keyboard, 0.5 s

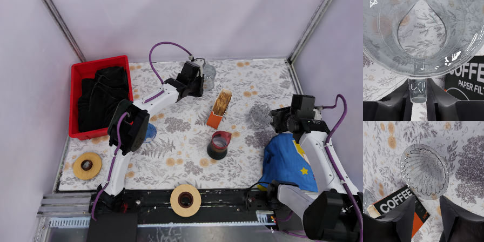R 352 744 410, 17 78 61, 25 56 -79, 36. L 69 792 587, 46 65 60, 88 -24 -40, 15. Camera 892, -2 88 48, 100 2 0

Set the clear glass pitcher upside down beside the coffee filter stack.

L> d6 f19 w3 i3 e1 j6 x15
